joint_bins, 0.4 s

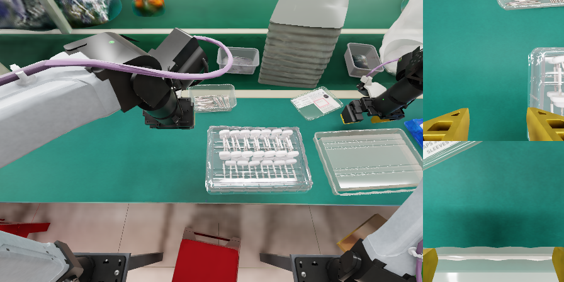R joints -25 130 109 -63 -4 -28, 425 -494 57, 12 2 -99, 6 -100 -1, 89. L joints -41 101 94 -64 -16 -38, 329 86 187, 40 1 -91, 1 -100 0, 42. Camera 59 -6 560, 49 1 -87, 1 -100 0

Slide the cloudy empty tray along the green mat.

124 120 97 149 127 123 243 128 128 128 128 128 128 117
